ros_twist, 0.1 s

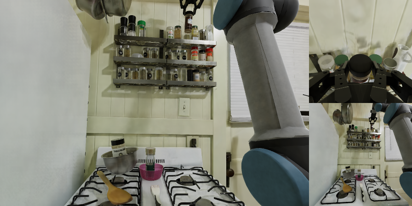R 596 -34 901, 83 -38 -40, -42 -91 0, 43. Camera -163 500 294, 92 -39 8, -39 -92 2

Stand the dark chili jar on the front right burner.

twist: {linear: {x: -0.047, y: 0.022, z: -0.015}, angular: {x: 0.00, y: 0.00, z: 0.00}}
gripper: {position: 0.003}
